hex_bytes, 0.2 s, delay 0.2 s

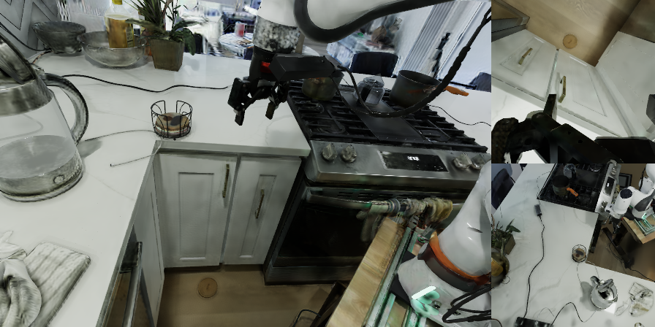R 61 286 527, -6 100 1, -81 -4 -58, 84. Camera 451, 9 62 78, 99 -14 0

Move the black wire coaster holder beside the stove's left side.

5138B68CA7E5739922000
